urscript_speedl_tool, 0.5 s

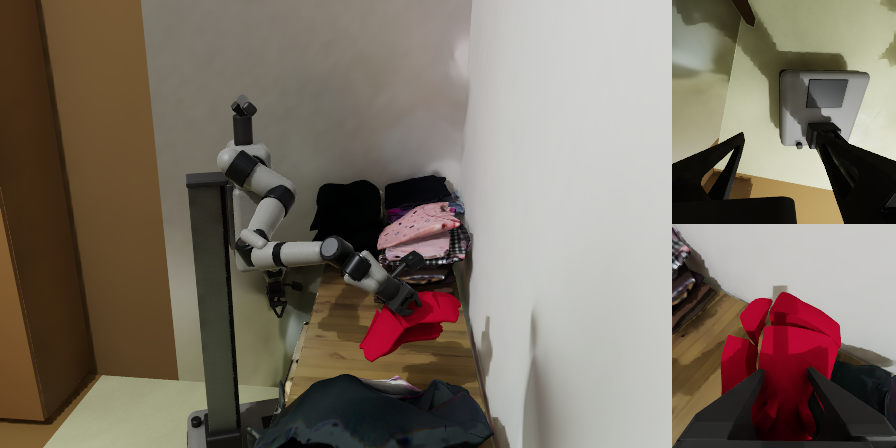R 192 681 1277, 70 65 31, 41 -1 -91, 37. L -234 1140 2113, 6 100 1, 26 -1 -97, 89. Base. Camera 919, 0 34 94, 100 0 0

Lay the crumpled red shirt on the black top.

speedl(in_tool([0.051, -0.034, -0.013, 0.03, 0.06, -0.03]), a=5) # right
rq_move(255) # right
speedl(in_tool([0.000, 0.000, 0.000, 0.00, 0.00, 0.00]), a=5) # left
rq_move(2) # left
set_base([0.000, 0.000, 0.000])
